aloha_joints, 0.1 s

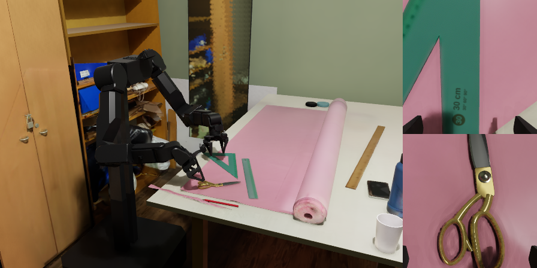R joints -14 27 4 -88 -33 28 61, 475 -266 60, 55 34 -76, 52 -86 0, 90. L joints 35 -8 -45 82 30 1 -87, 465 7 58, 20 -18 -96, -68 -74 0, 69. Camera 996 -1663 796, -33 88 -34, 94 35 0
[0.616, -0.139, -0.785, 1.432, 0.518, 0.016, -1.513, 0.69, -0.238, 0.467, 0.062, -1.535, -0.574, 0.492, 1.071, 0.90]

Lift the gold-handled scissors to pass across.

[0.621, -0.138, -0.788, 1.395, 0.522, 0.001, -1.484, 0.68, -0.246, 0.461, 0.073, -1.504, -0.554, 0.495, 1.043, 0.90]
